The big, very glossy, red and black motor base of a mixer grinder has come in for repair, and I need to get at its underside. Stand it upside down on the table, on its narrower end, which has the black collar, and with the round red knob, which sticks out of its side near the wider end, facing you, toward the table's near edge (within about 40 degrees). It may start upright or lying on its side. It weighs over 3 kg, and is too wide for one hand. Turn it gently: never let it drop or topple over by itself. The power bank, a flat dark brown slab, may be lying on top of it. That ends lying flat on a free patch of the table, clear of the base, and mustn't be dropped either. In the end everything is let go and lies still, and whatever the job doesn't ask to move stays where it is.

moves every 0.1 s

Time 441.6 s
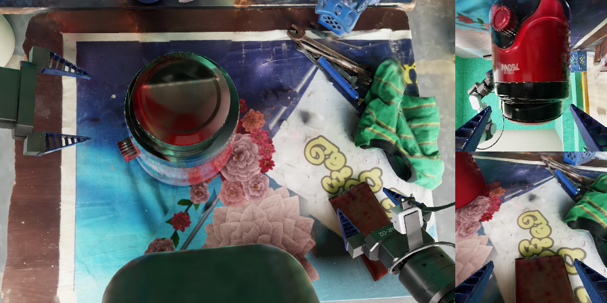C577 R583720278464556575592506540102e625613230 L462688308588547503497500600103e398657242

R489493526499509507500
R489493531497512508500
R487492526498508507500
R487491526499508507500
R488493531498511508500
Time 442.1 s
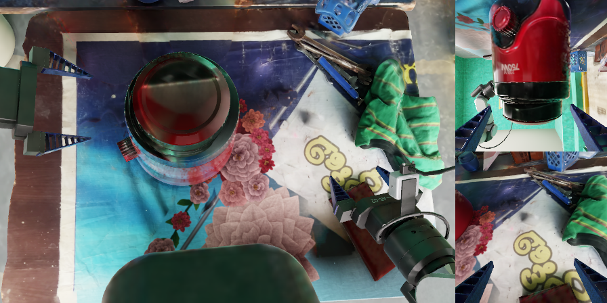C577 R580718291472555578596519521102e625614232 L462688308588547503497500600103e398657242

R486492526499508506500
R487492526499508506500
R487493530498511508500
R487492526499508507500
R487491526499508507500
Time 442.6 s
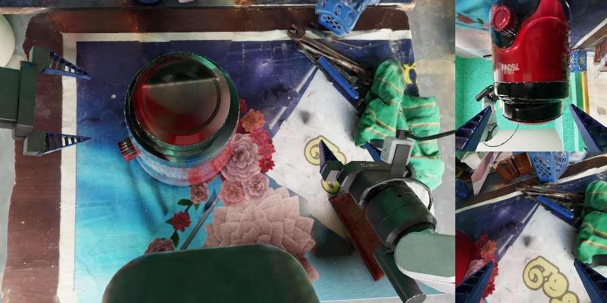C577 R575715304479555581595531503102e624617236 L462688308588547503497500600103e398657242

R487492530498510508500
R486491526499507506500
R488492525499508506500e499511507
R489493526498510506500e498513508
R490492526499509506500
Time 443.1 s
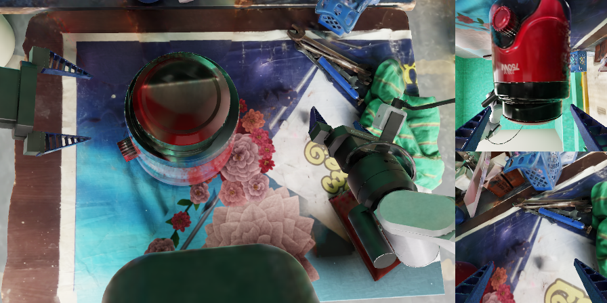C577 R570712317487557581590541485102e623621241 L462688308588547503497500600103e398657242

R494494516500504504500
R495496513500503503500
R495497513499505503500
R494495514500504503500
R496496511500503502500
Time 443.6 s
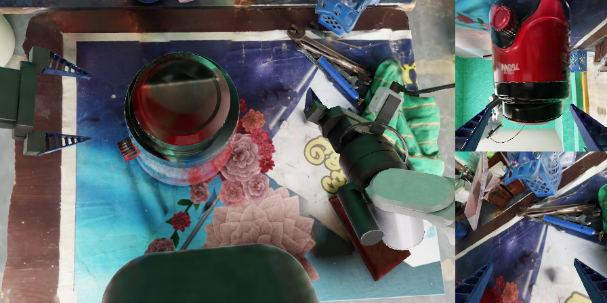C577 R568711324490557581586546478102e622624244 L462688308588547503497500600103e398657242

R497497509500503502500
R496497508
R497498508500502501500
R498498507500503501500
R497497507500502502500
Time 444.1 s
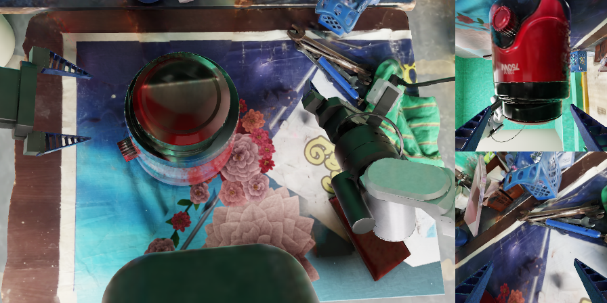C577 R567710327492558581584548474102e621625246 L462688308588547503497500600103e398657242

R498498506
R499498504
R499499501
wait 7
Re503512492
Re506523482
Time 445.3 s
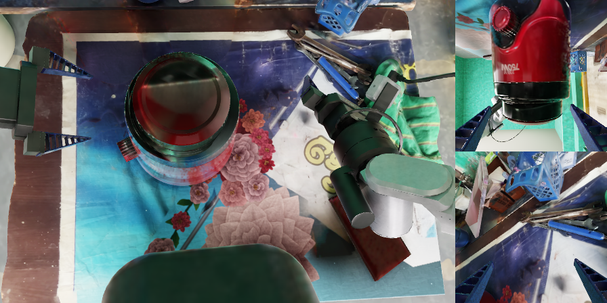C577 R566709328492557582584548475102e621628245 L462688308588547503497500600103e398657242

Re506529478
Re504530477
R502503498e502533475
R503504497e500536473
R507506496e498538470
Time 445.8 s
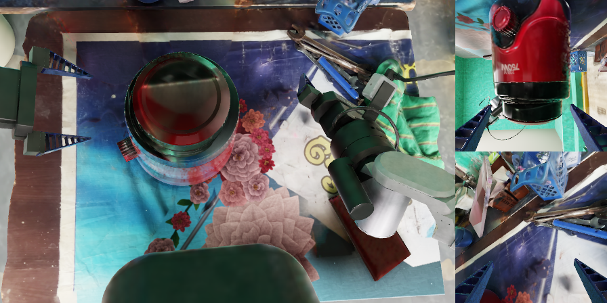C577 R564709329490557582583550475102e622640236 L462688308588547503497500600103e398657242

R509503497e495541467
R509502498e492545465
R509500499e488545465
R510499500e486541469
R509500499e487532475
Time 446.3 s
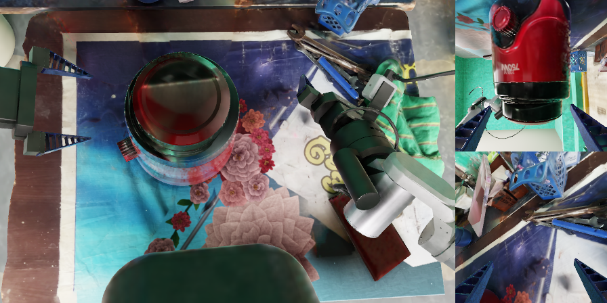C577 R565709328491557582583549475102e619654227 L462688308588547503497500600103e398657242

R508501499
R507501499
R505500499
R503501499
hold
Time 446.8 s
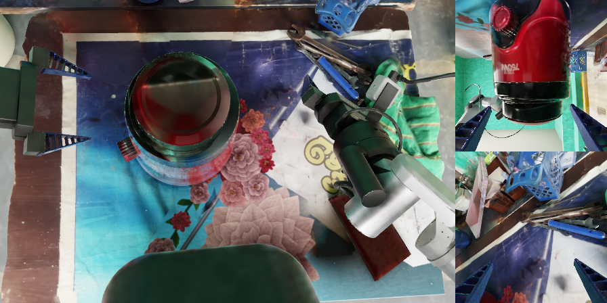C577 R566709328492557581583549474102e617658223 L462688308588547503497500600103e398657242

hold
hold
R496499495497502504460
R491498491494502508460
R488496491493502510460
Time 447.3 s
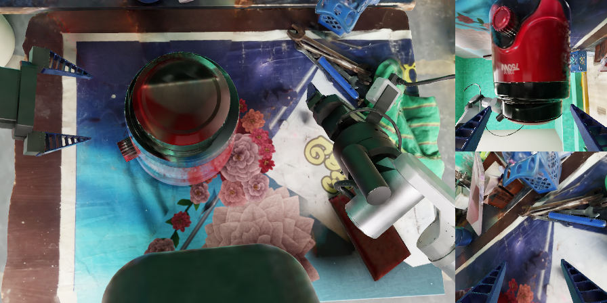C577 R564710325489562578578554469064e618658223 L462688308588547503497500600103e398657242

R494496495496501506460
R493495495497501506460
R490497492495501508460
R489496491493502509473
R493497494496501506491
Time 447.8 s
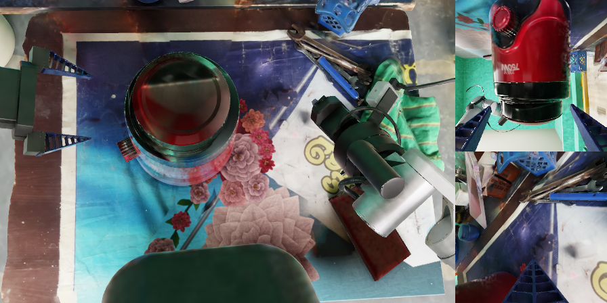C577 R560709322483567572570560461000e619655224 L462688308588547503497500600103e398657242

R492495495497501506500
R490497491494501509500
R489496491493502510500
R494497495496502506500
R494498494496501506500
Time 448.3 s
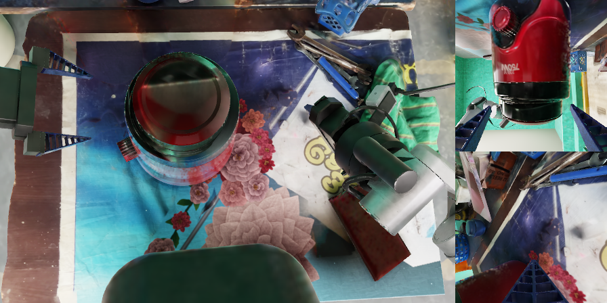C577 R556707318475570566560565453000e620653224 L462688308588547503497500600103e398657242

R491497491494501508500
R490496491494502509500
R494497495497501506500
R493498494496501506500
R491498492494502508500
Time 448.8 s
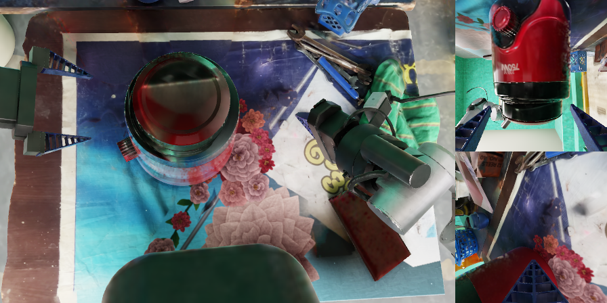C577 R551706313466572560549568445000e621651223 L462688308588547503497500600103e398657242

R490497491493502510500
R494497495496501506500
R495498495496501506500
R491497492494502508500
R491497491494502509500
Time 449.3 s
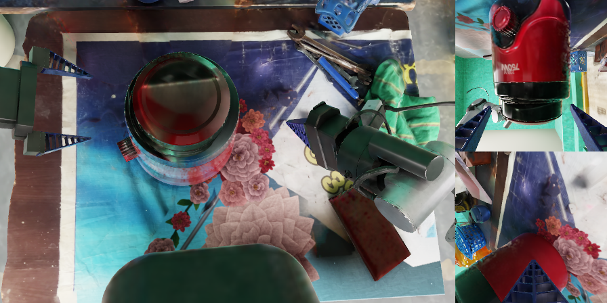C577 R546705309457573554537568437000e621650223 L462688308588547503497500600103e398657242

R494498494496501506500
R494499494496502506500
R491497492494502509500
R489497491493502510500
R495498496496502506500
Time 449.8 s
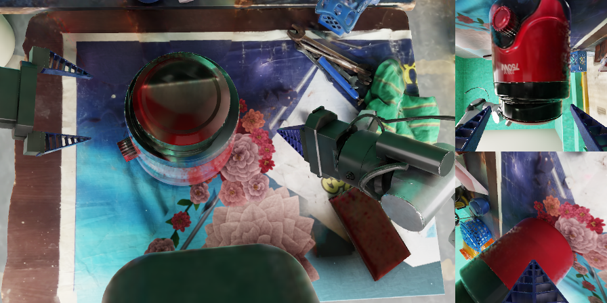C577 R542704305449571548525566429000e621651221 L462688308588547503497500600103e398657242

R494498495496502506500
R491497492494502509500
R490497490493502510500
R494498495496501506500
R494498495496501506500
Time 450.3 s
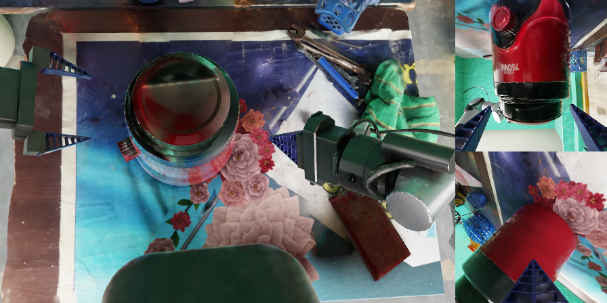C577 R538703301440568543515561422000e621652219 L462688308588547503497500600103e398657242

R491497492495502509500
R490497491494503510500
R494498495496502506500
R494498495496501506500
R491497492494502509500
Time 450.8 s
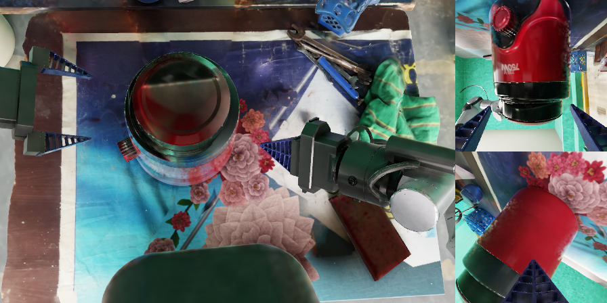C577 R533702297432563538503555417000e620654217 L462688308588547503497500600103e398657242

R490498491493502510500
R493498494496501506500
R494499494496501506500 L502501499500501498460
R490498491494502508500 L504502498500501497460
R490498489493502509500 L504503498500501497460
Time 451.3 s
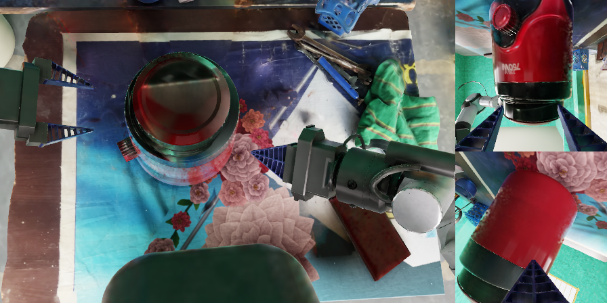C577 R529700293425556535494546412000e618658213 L463689308589545502498500600065e399658243

R493499492495501507500 L502503498500501498460
R493500493495502507500 L503502498500501497460
R490498491494502508500 L504503498500501497460
R489498489493502510500 L504504497499500497472
R493499494495501507500 L502502498499500498489
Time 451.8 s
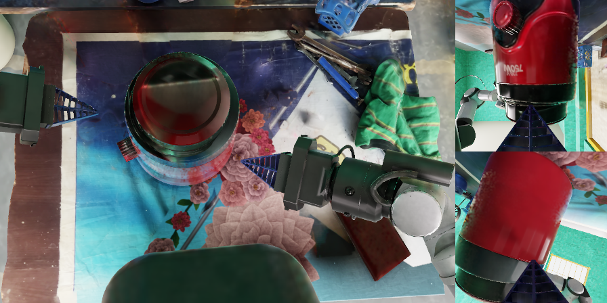C577 R524699289418548532485536408000e615662210 L465690307591541500499500600000e400660243

R494500493495501506500 L503502498500501497500
R491497492494502508500 L504502498501501497500
R489498489493502510500 L504503498500501497500
R493499493495501507500 L502502499
R493500493495501506500 L503502499500501497500
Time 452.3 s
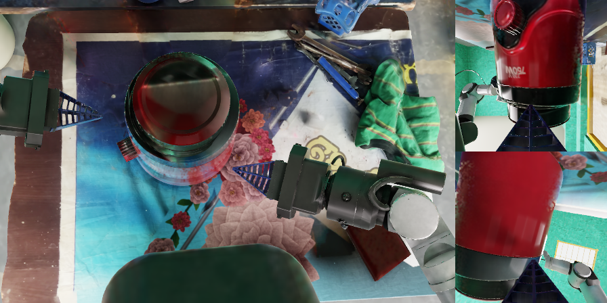C577 R520698286413539530478524405000e612665206 L466692306593537499501500600000e401662243

R490498491494502508500 L504502498500501497500
R489498489493502510500 L505503498500501497500e501500501
R493499493495501507500 L503502498
R493499494496501505500 L501503499500500499500
R491498494496502506500 L502502499500500498500
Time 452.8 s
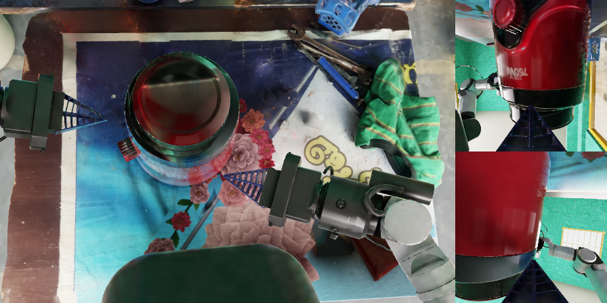C577 R516697282409530529473512404000e608669203 L468692305594533498502500600000e402663243

R490497494495502507500 L503503499500500497500
R491498495495501507500 L503502498500501497500
R493499496496501506500 L502502498
R493499497498501503500
R493499498 L501501500500500499500
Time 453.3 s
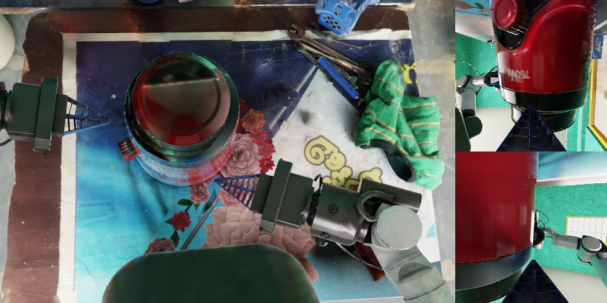C577 R512696280408524530470504405000e605671200 L469693304595530497503500600000e404664243

R493498499499500501500 L502501500
R493498500 L502501499500501499500
R494498501500500502500
R494497500
R494498500 L501500500500500499500
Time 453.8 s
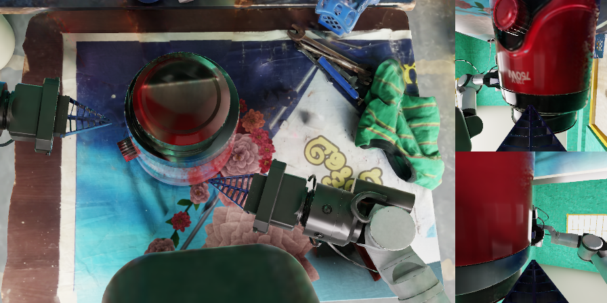C577 R510695280407523529470502405000e604672201 L470694304596528496504500600000e404664244

R494498500500500501500 L501500499
R494498500 L501501499e498497501
R494498500499500501500 L501501499500500499500e498496501
R494498500 L501502499
R494497500500500501500 L501501500500500499500
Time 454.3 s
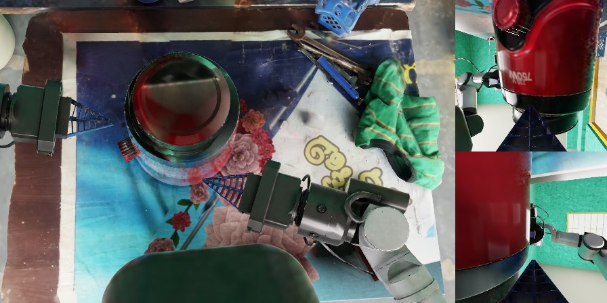C577 R507695280407522529470501405000e603673201 L470694304596527496504500600000e404664244

R494497500 L501501500
R494498500500500502500
R496498500
R498499500
hold
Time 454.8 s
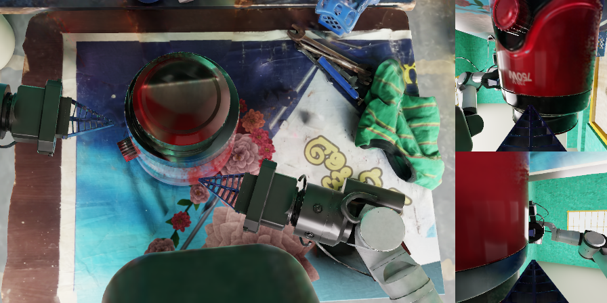C577 R506694280407521529470500405000e602674202 L470694304596527496504500600000e404664244

hold
R497500506 L502500502
R495500511 L505500505
R496500509 L504500505
R498499503 L501500502
hold
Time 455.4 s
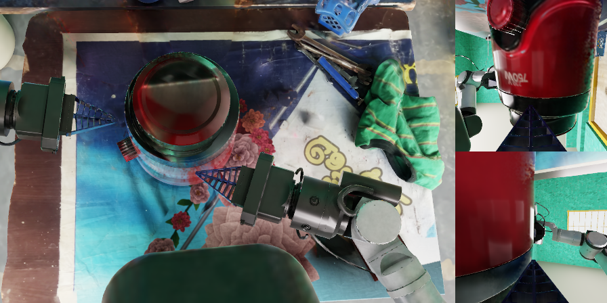C577 R504694283407521529470500405000e602675205 L472694305596526496504500600000e405664245

R499500504 L503500501
R498500506 L506501501
R498500507 L507500501500501499500
R499500506 L506499501
R500500506500502500500 L504498501
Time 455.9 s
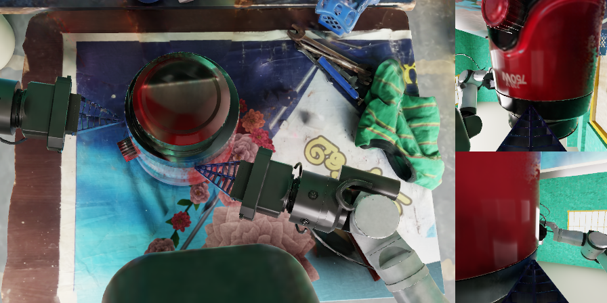C577 R504694285407521529470500405000e602676207 L474694305597525496504500600000e406665246

R500499505 L503497501
R501498506 L504496501501500499500
R502497508501502500500 L505495501
R504496508 L506494502
R505494509 L507493503
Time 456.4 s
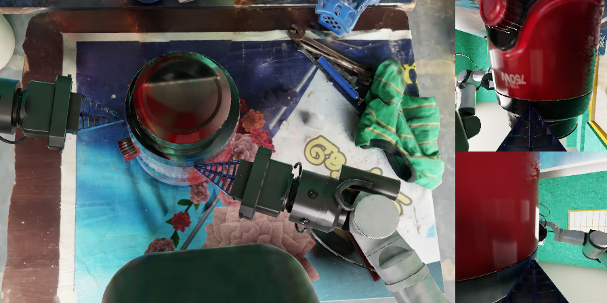C577 R504694286407521529470499405000e602676207 L475694306597525496504500600000e406665246

R507491511 L509491505
R508490512 L510490506
R508489513 L511489508
R508489513 L512489508
R508490512 L511490507
